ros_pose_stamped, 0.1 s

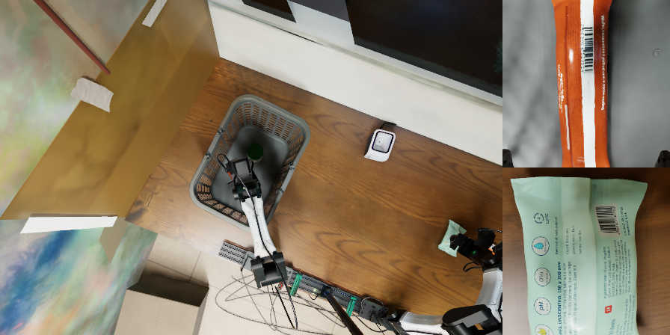R 380 -425 79, 29 -1 -96, -13 -99 -3, 88. L 270 464 142, 12 18 -98, 79 -62 -1, 62. Camera 180 396 1390, 13 5 -99, 37 -93 0
right_pose: {position: {x: 0.3796, y: -0.4250, z: 0.0788}, orientation: {x: -0.987, y: 0.065, z: -0.148, w: 0.005}}
right_gripper: {position: 0.0876}
left_pose: {position: {x: 0.2698, y: 0.4643, z: 0.1424}, orientation: {x: -0.895, y: -0.433, z: -0.094, w: 0.053}}
left_gripper: {position: 0.0619}

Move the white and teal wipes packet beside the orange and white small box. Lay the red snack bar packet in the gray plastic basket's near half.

right_pose: {position: {x: 0.3703, y: -0.4494, z: 0.1442}, orientation: {x: -0.979, y: 0.032, z: -0.204, w: 0.000}}
right_gripper: {position: 0.0883}
left_pose: {position: {x: 0.2913, y: 0.4582, z: 0.2230}, orientation: {x: -0.913, y: -0.363, z: -0.175, w: 0.066}}
left_gripper: {position: 0.0632}
